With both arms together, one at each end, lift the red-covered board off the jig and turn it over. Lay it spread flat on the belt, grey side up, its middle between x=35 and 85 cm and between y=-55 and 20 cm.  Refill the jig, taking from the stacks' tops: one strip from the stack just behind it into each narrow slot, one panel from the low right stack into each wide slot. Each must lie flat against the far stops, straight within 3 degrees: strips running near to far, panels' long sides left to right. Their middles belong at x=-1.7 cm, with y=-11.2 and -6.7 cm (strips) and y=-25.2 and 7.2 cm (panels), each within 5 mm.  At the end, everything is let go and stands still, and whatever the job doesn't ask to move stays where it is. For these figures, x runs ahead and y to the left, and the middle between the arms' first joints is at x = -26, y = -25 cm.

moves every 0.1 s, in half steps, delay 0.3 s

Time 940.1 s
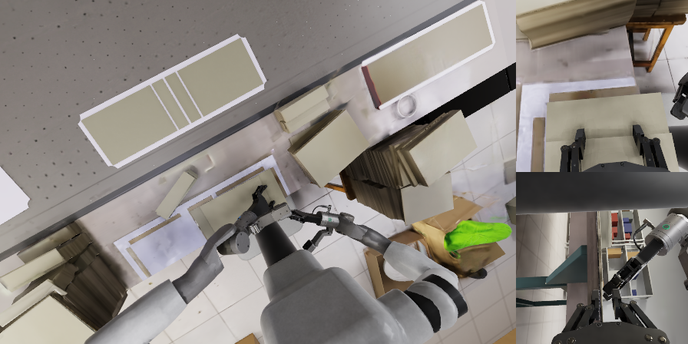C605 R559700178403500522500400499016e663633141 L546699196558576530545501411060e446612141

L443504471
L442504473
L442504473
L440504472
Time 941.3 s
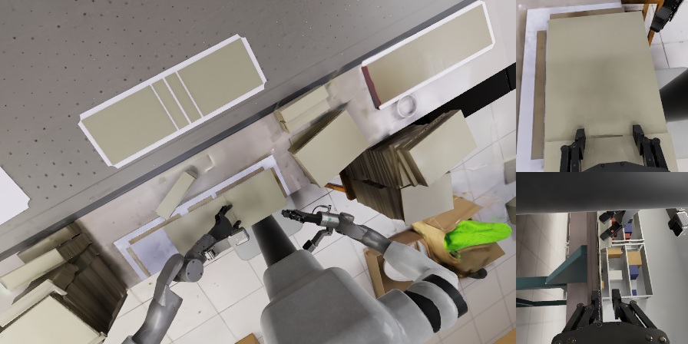C605 R559700178403500522500400499016e663633141 L515699179558576530545500411060e437602107

L440502477
L440502477
L442502477
L462502487
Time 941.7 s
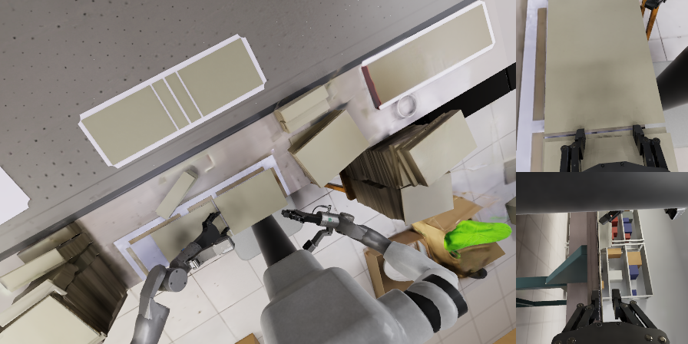C605 R559700178403500522500400499016e663633141 L505699174558576529545500411060e438599097

L466502488
L465502486
L462502487
L472502489
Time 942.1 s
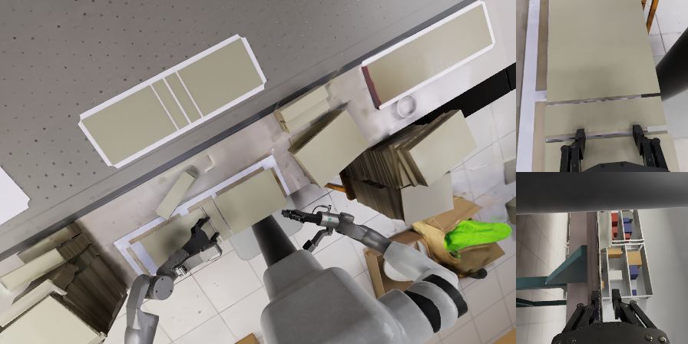C605 R559700178403500522500400499016e663633141 L496699170558576530545500411060e440597090

L477502492
L479502493
L479502493
L479502493
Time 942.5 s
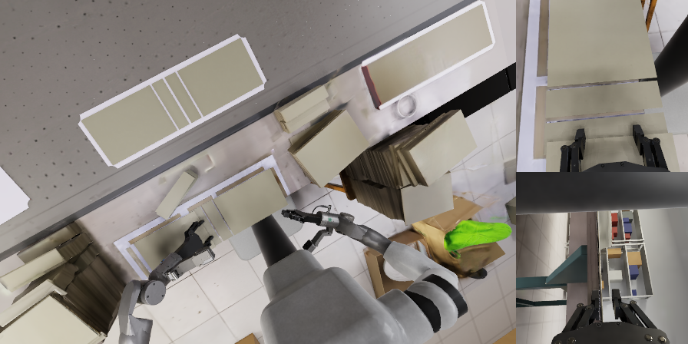C605 R559700178403500522500400499016e663633141 L491699167558576530545500411060e441596087

L484502497
L486502498
L483502494
L483502494
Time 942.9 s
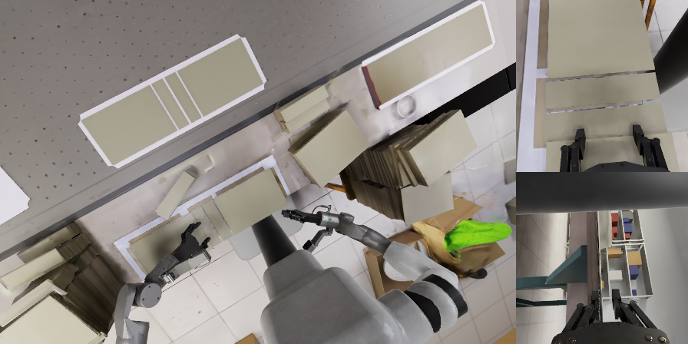C605 R559700178403500522500400499016e663633141 L489699166558576530545500411060e441596085

L487502499
L489502499
L491502500
L491502500
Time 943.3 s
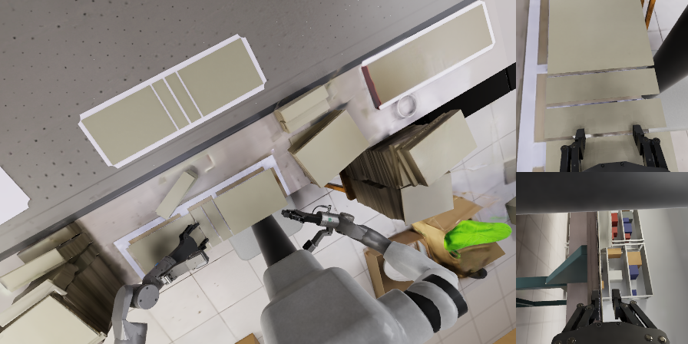C605 R559700178403500522500400499016e663633141 L487699165558576530545500411060e442596084

L491502500
L491502500
L491502500
L496502500
L496502500
L496502500
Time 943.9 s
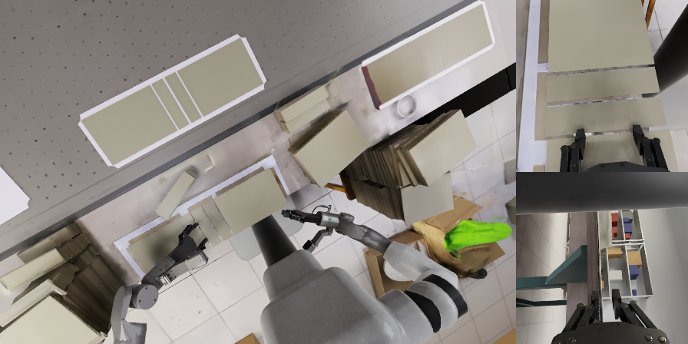C605 R559700178403500522500400499016e663633141 L487699165558576530545500411060e442596084

L496502500
L496502500
L496502500
L496502500
L496502500
L496502500
L496502500
R500500500500500500484 L496486489500496500460
R500500500500500500484 L494470480500494500460
R491502505499494502493 L497478459503492497460
R483502508497490501500 L492494446506490496472
R487500509500492500500 L498502457503492495485
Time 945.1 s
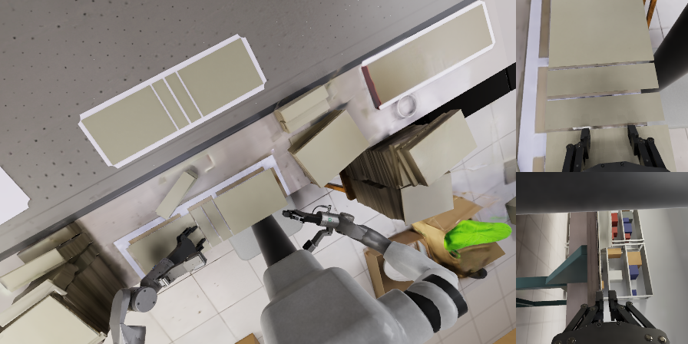C605 R559700178403500522500400499003e663633141 L485698163556577530548500412038e443595081

R492498507 L497502459500494496500
R494500508 L490502447502494496500
R497500507 L493502459500494496500
R497500507 L493496459498494499500
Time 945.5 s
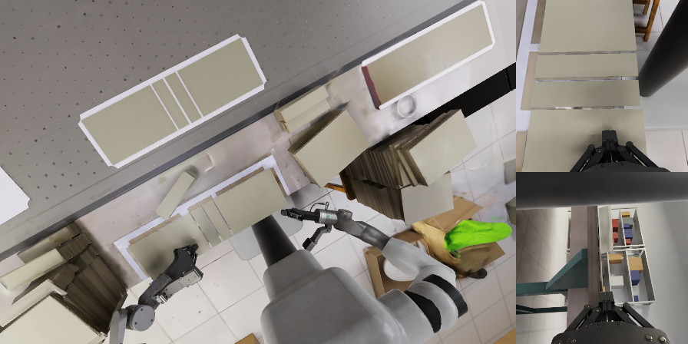C605 R557700179402500518500400500000e663635143 L483697154555575535553501415000e449593070

R497500507 L490492447500494500500
R497500505 L494494460
R497498505 L495492464500494500500e520476481
R497498507 L493490459499494502500e525470479
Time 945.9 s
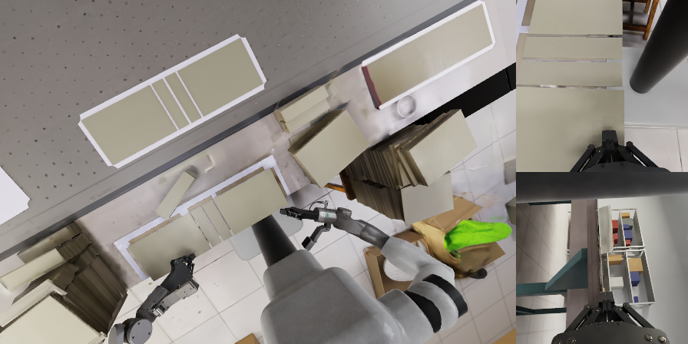C605 R556700180402500518500400500000e663635144 L479698143554576537557500418000e454590063

R497498507 L493492457499494502500
R499498506 L501494483
R499498506 L505508498
R499498506 L506518505
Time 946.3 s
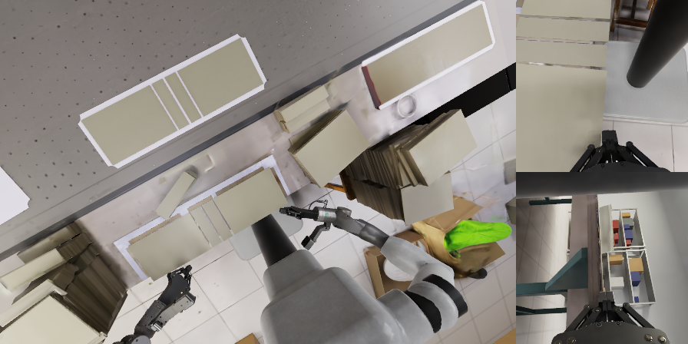C605 R556700180402500517500400500000e662636144 L476697134551577539561500420000e460586058

R499498506 L507516503e476498522
R499498506 L507510508e480496519
R499498506 L507506510
R499498506 L502500514
